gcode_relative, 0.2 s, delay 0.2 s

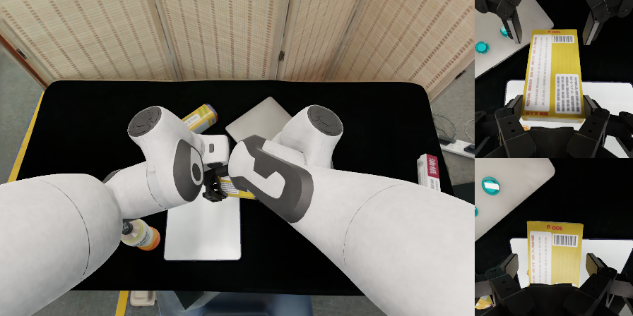R 446 -49 127, 0 32 -95, -100 -6 -2, 85. L 440 41 134, 1 -35 -94, -100 -7 2, 71. Camera 183 -19 852, 41 3 -91, 3 -100 -2

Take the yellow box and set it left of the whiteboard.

T1 G91 G1 X-0.8 Y-12.5 Z11.7 A-4.5 B-0.2 C0.1 S85.0
T2 G91 G1 X2.8 Y29.0 Z-4.4 A0.0 B0.0 C0.0 S30.7
